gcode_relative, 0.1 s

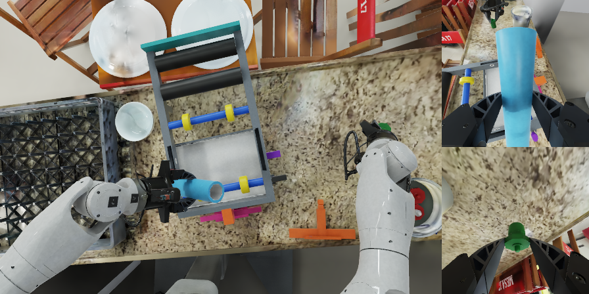R 519 -542 121, 32 -26 -91, 73 68 6, 43. L 366 -30 242, 0 -61 -79, -100 0 0, 52. Camera 476 -204 1101, 0 12 -99, 1 -99 -12

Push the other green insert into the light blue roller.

T1 G91 G1 X-9.0 Y21.8 Z13.2 A2.3 B0.6 C-1.0 S0.0
T2 G91 G1 X0.0 Y0.0 Z0.0 A0.0 B0.0 C0.0 S10.7
